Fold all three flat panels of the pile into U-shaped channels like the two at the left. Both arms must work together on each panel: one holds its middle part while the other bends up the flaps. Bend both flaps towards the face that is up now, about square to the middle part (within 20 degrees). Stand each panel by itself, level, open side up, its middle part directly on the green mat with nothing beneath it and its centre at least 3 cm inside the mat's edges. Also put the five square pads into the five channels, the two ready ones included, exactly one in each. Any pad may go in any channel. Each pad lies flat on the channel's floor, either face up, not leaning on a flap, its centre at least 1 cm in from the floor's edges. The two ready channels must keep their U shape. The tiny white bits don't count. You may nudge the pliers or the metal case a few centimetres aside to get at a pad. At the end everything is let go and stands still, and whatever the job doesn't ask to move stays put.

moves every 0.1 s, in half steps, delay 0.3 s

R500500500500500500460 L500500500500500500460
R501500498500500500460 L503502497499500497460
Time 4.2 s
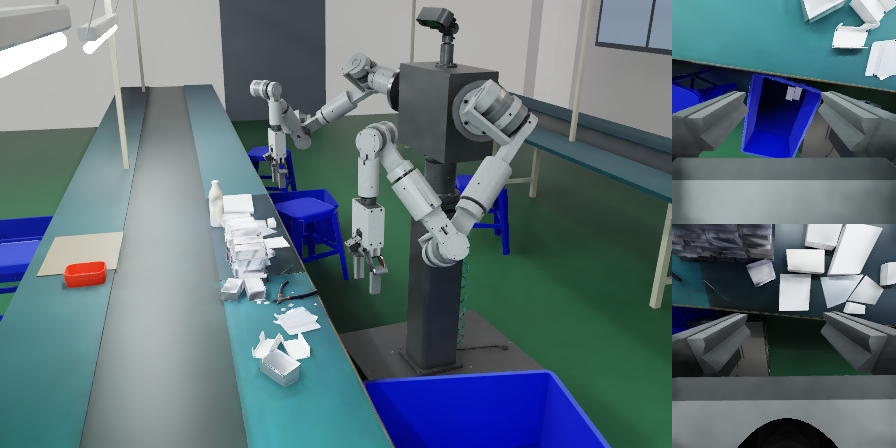C520 R445672812501600499465502594075e465637860 L517668588500600500463500593076e563637576

R501500498500500500460 L505502498501500498460
R501502498500498500460 L503502499500500500480
R501502498500498500474
R501500498499500497490
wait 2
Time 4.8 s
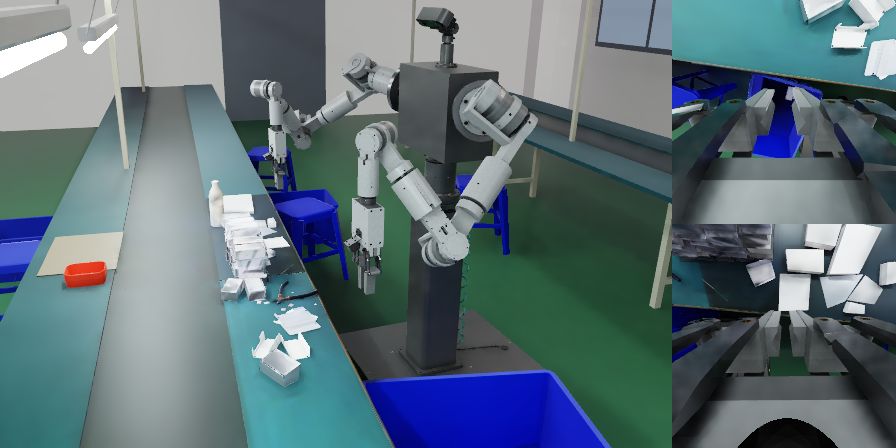C520 R445672812501600499465501594005e465637860 L517668588500600501463499593021e563637576

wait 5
L493504508e497500503
L473516533504504499500e484502514
L450532567510510497500e471502526
L430546600512516496500e457500537
L418556626512520496500e446498549
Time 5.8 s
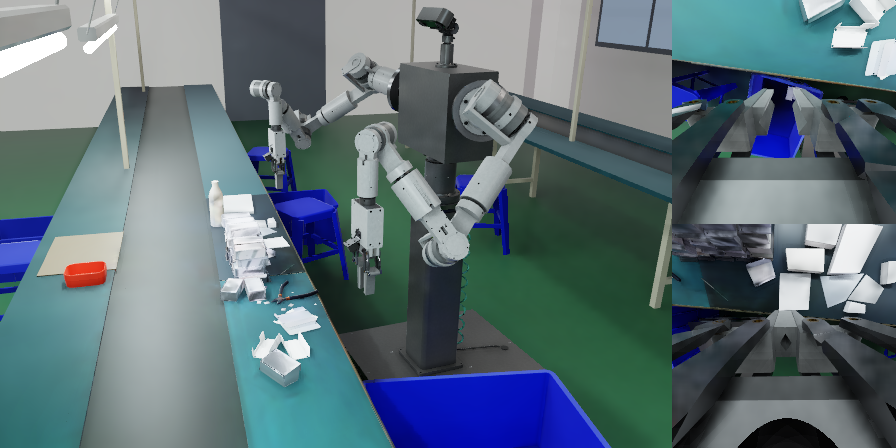C520 R445672812502600499465502594000e465637860 L516669589500600501463499593022e562637577

L413566647512520496500e440496559
L411576663510520497500e434492570
L415582669507520498500e433488578
L420584667504520501500e433484584
L425584660500520506500e438480588
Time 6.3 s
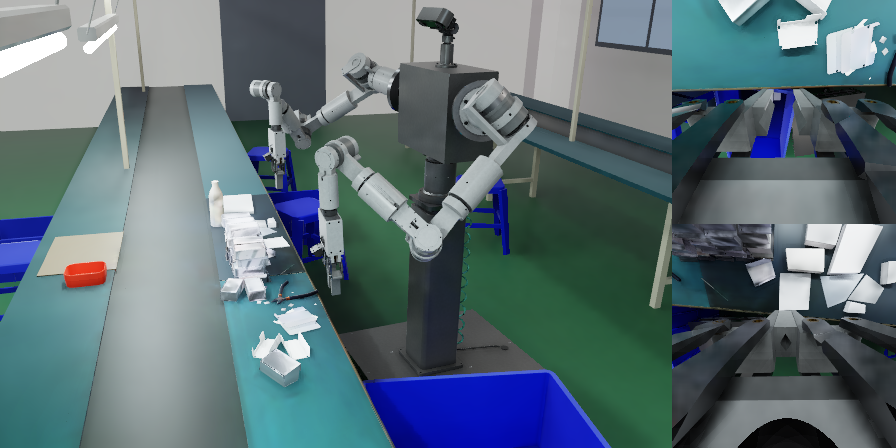C520 R445672812502600499465502594000e465637860 L495685621505599511478490597022e550636589

L429580644497518509500e444476590
L430574623493516512500e448470590
L429564602492516516500e456470586
L431552579491514518500e464470581
L434538559489512517500e472472571
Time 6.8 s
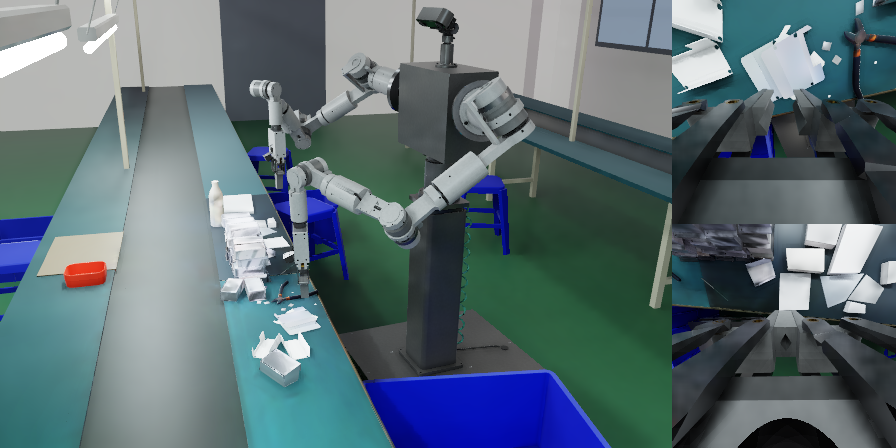C520 R445672812502600499465502594000e465637860 L474708663502599510496490599022e533631612

L440524542490510516500e478474560
L453512530495506513500e487482542
L472506518497504508500e494490523
L490502505e497494509
hold
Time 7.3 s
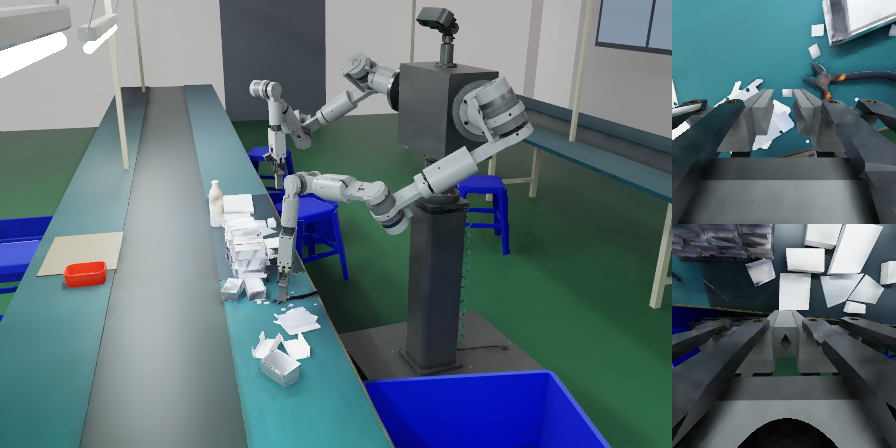C520 R445672812502600499465502594000e465637860 L457719681488599503508498600022e525624630

hold
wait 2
L502512501e503504503
L506536502e509514512
L508542503e510514512
L506522502e506508506
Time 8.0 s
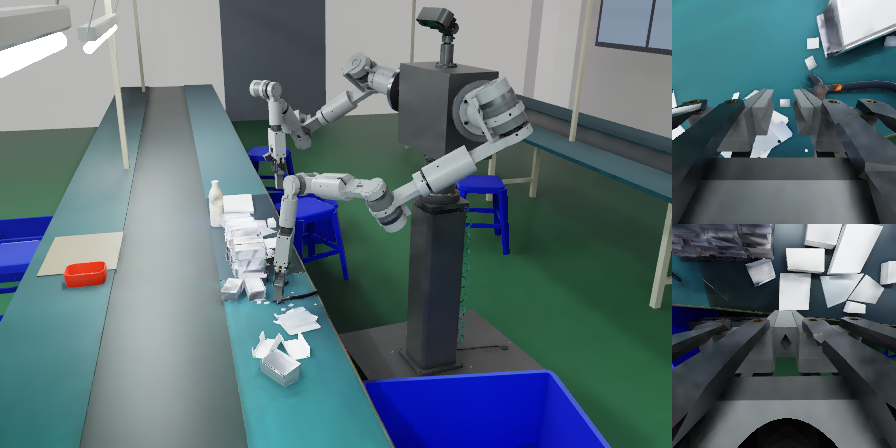C520 R445672812502600499465502594000e465637860 L454720682486599502509499600022e525623633

hold
hold
hold
hold
L500502500
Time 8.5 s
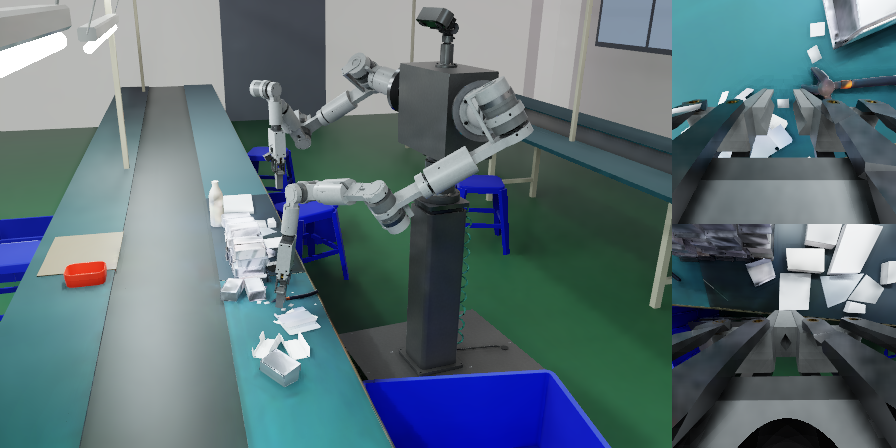C520 R445672812502600499465502594000e465637860 L456726682486599502510500600022e526625635

L500504500500496500500
L500504500
L498504499500496500500
hold
L500502500
L500504500500498500500
L500506500500496500500e495492496
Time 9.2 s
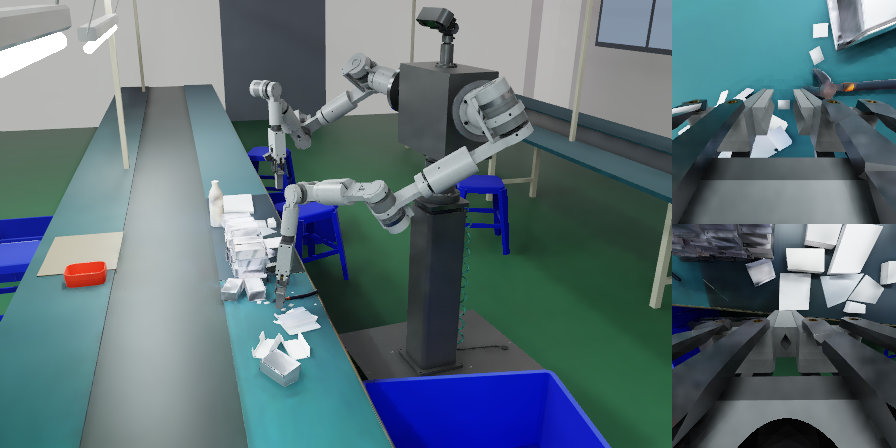C520 R445672812502600499465502594000e465637860 L455727682486599501507500600022e526625636

L500506500500496500500e493490495
hold
hold
L500502500
L500504500
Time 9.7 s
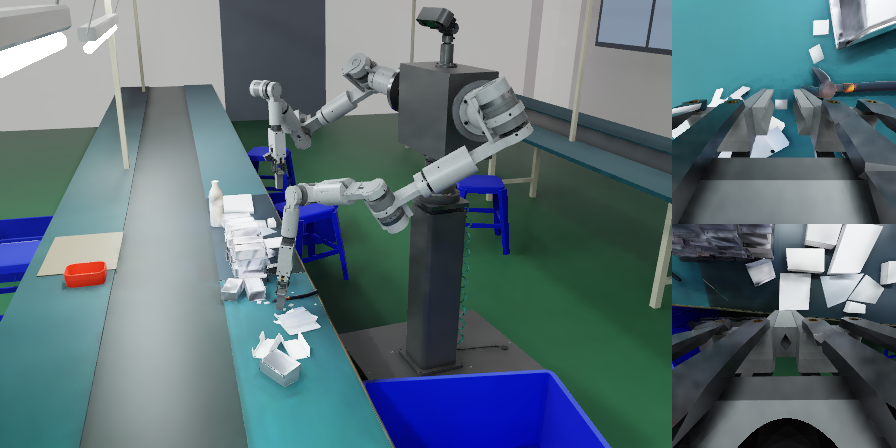C520 R445672812502600499465502594000e465637860 L456728683486599501505499600022e526624636

hold
L500504500
L500504500
L500504500e493492495
Le493490495
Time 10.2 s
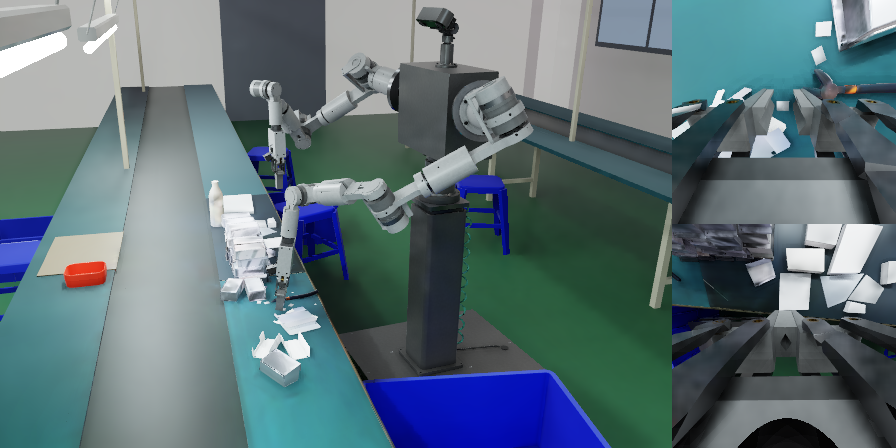C520 R445672812502600499465502594000e465637860 L455728682486599501504499600022e525624636

L498502499
L500504500
L500504500
L501504498
L501504498
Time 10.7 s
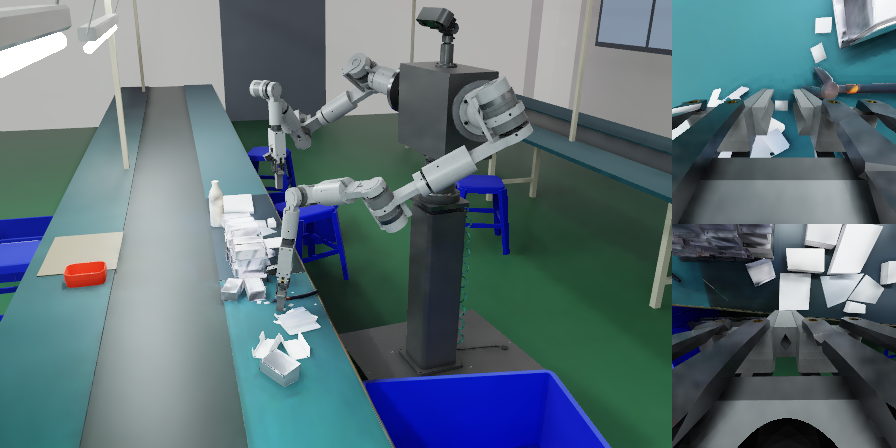C520 R445672812502600499465502594000e465637860 L456729683486599501504499600022e525623636

hold
L500504500
L500504500
L500504500e494490498
L500500500
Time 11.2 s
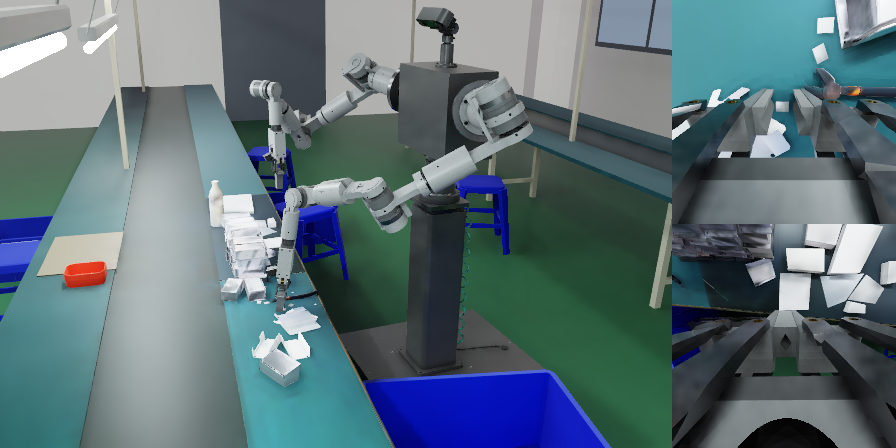C520 R445672812502600499465502594000e465637860 L455730682486599501504499600022e525623636

L500500500
L503502499
L501498498
L501496498
hold
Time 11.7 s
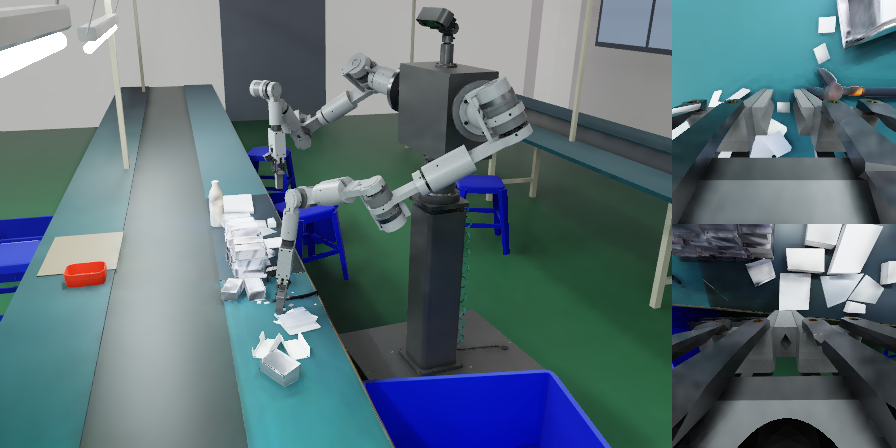C520 R445672812502600499465502594000e465637860 L455730682486599501505500600023e524622636

hold
L499502502
L497504503
hold
hold
L500500500
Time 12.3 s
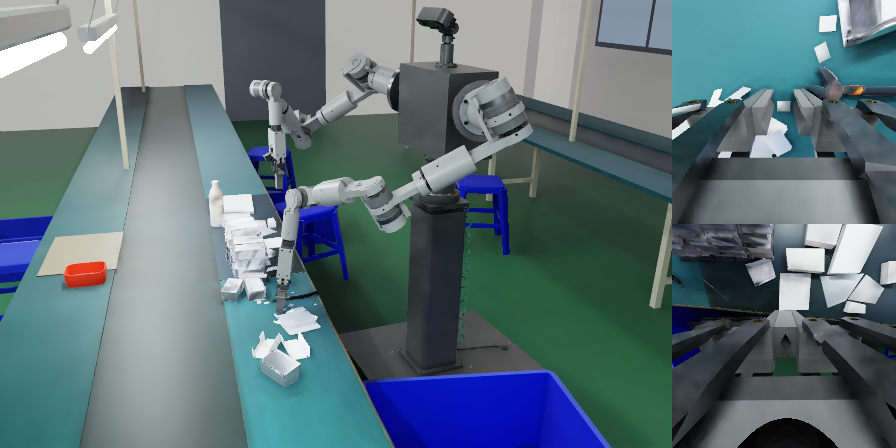C520 R445672812502600499465502594000e465637860 L456730682486599501505500600023e524622635

hold
hold
hold
L500500500500500500495
L500500500500500500495
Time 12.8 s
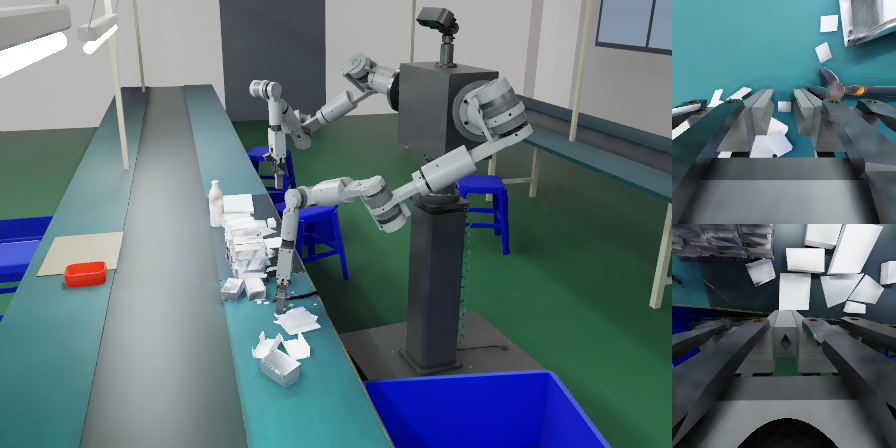C520 R445672812502600499465502594000e465637860 L456730682486599501504500600023e524622636

L499500502500500500493
L500500500500500500494
hold
hold
hold
hold
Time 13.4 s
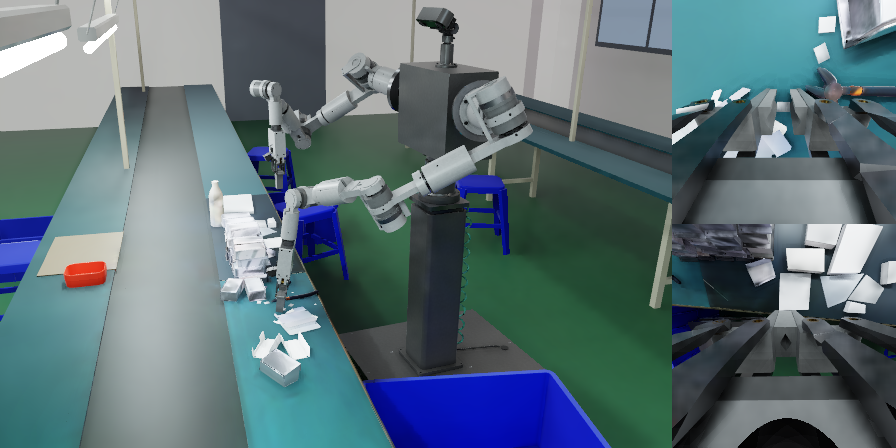C520 R445672812502600499465502594000e465637860 L455730682486599501504499600015e524622635

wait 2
L504486499
L508472501
L518456496
L531444496
L518468496
L503492499
hold
